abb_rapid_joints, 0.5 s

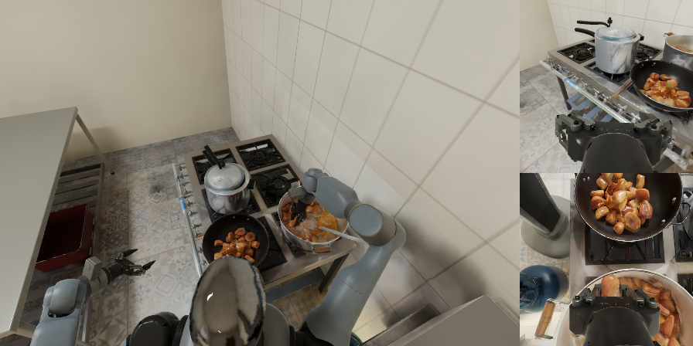R joints -110 -64 61 78 56 6 -67, 526 -190 210, -8 16 -98, 91 41 -1, 32. L joints 130 -52 -110 -123 -51 34 52, 297 440 235, 74 -33 -59, -40 -92 0, 103. Camera -97 -58 1174, 70 4 -71, 8 -100 2
T_ROB_R: MoveAbsJ [-109.7,-63.6,60.6,77.7,55.5,6.3,-66.8], vmax, fine, tool0;
T_ROB_R: g_MoveTo 32.2;
T_ROB_L: MoveAbsJ [130.4,-51.5,-109.7,-123.2,-51.3,34.4,51.8], vmax, fine, tool0;
T_ROB_L: g_MoveTo 103.2;

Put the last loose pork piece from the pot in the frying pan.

T_ROB_R: MoveAbsJ [-106.7,-73.7,65.1,88.0,64.4,-5.8,-58.1], vmax, fine, tool0;
T_ROB_R: g_MoveTo 25.9;
